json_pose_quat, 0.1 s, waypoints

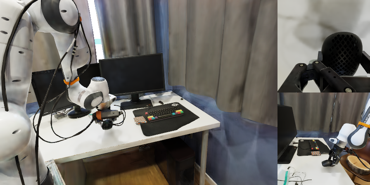R 412 269 68, 12 26 -96, -85 52 3, 67. Camera 61 -472 533, 63 71 -32, 72 -68 -9
{"arm": {"position": [0.412, 0.269, 0.068], "rotation": [0.118, -0.481, 0.865, 0.083], "gripper": 0.067}}

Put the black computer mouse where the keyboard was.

{"arm": {"position": [0.375, 0.270, 0.063], "rotation": [0.124, -0.453, 0.880, 0.063], "gripper": 0.027}}
